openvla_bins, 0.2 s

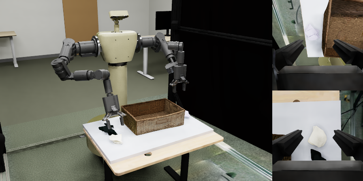R -125 231 1608, 20 98 0, -89 18 -42, 76. L 321 7 1916, 1 94 34, -88 17 -44, 75. Camera 874, 0 -94 -34

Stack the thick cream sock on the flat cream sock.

done
